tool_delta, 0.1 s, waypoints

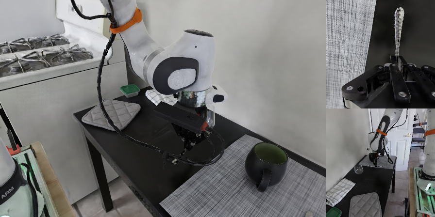R 82 439 471, 1 100 0, -79 0 61, 6. Camera 507, 0 54 84, 100 0 0

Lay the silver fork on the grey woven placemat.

R497440508500501508494
